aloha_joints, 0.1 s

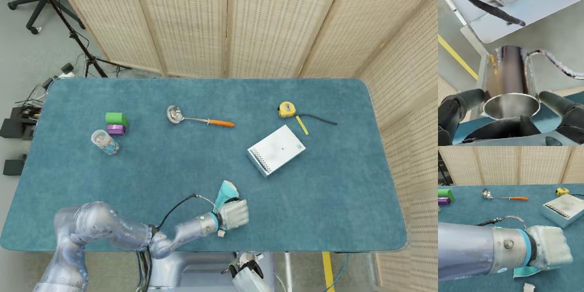R joints -1 -110 -24 -70 -108 82 -78, 128 -133 -17, 43 -13 -89, 38 92 6, 61, tips -7 89 121, -25 143 138, -26 77 91, -40 74 78, -56 68 70. L joints -86 -106 7 -83 51 45 56, 298 -78 10, 10 8 -99, 15 -99 -7, 26, tips -5 95 114, 15 125 141, 25 76 97, 36 77 77, 51 74 68. Camera 221 -25 869, 36 -1 -93, 1 -100 1
[-1.505, -1.844, 0.119, -1.444, 0.884, 0.791, 0.971, 0.27, -0.005, 0.095, 0.114, 0.015, 0.125, 0.141, 0.025, 0.076, 0.097, 0.036, 0.077, 0.077, 0.051, 0.074, 0.068, -0.021, -1.927, -0.427, -1.228, -1.884, 1.423, -1.367, 0.64, -0.007, 0.089, 0.121, -0.025, 0.143, 0.138, -0.026, 0.077, 0.091, -0.040, 0.074, 0.078, -0.056, 0.068, 0.070]

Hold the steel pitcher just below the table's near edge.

[-1.504, -1.844, 0.120, -1.443, 0.882, 0.793, 0.973, 0.27, -0.005, 0.094, 0.114, 0.015, 0.125, 0.141, 0.025, 0.076, 0.097, 0.036, 0.077, 0.077, 0.051, 0.074, 0.068, -0.021, -1.927, -0.427, -1.228, -1.884, 1.423, -1.367, 0.16, -0.007, 0.089, 0.121, -0.025, 0.143, 0.138, -0.026, 0.077, 0.091, -0.040, 0.074, 0.078, -0.056, 0.068, 0.070]
